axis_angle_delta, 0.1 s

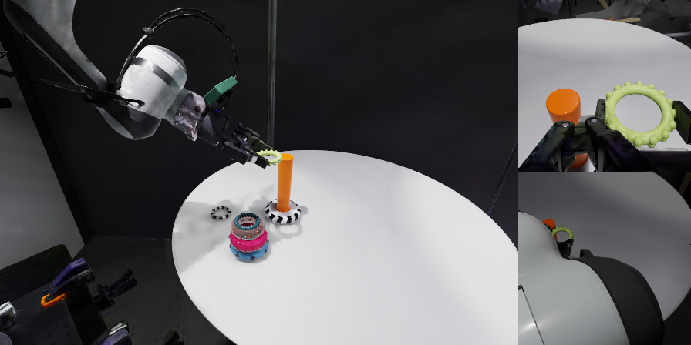R 601 -93 225, 51 -71 -48, -81 -59 0, 65. Camera 185 -493 500, 61 63 -48, 71 -70 -1

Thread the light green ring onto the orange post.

position: 4.1 1.1 -0.6; rotation: 0.93 0.31 0.20 1.4; gripper: 2.4
